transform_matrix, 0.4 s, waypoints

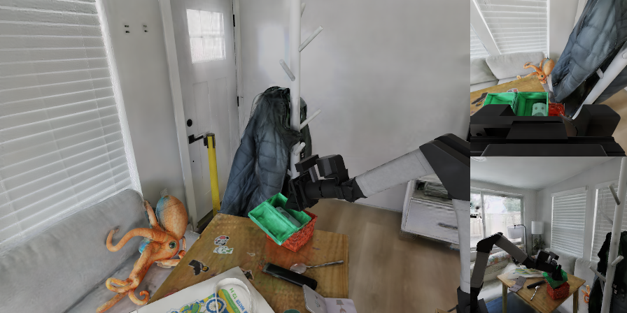R 480 -200 126, 89 -26 -38, -28 -96 0, 49. Camera 215 578 623, 49 -79 -36, -86 -50 -6
matrix: 0.368 -0.278 0.888 0.480 -0.108 -0.961 -0.256 -0.200 0.924 -0.002 -0.383 0.126; gripper: 0.049

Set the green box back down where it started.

matrix: 0.409 -0.274 0.870 0.481 -0.106 -0.962 -0.253 -0.202 0.906 0.011 -0.423 0.101; gripper: 0.048
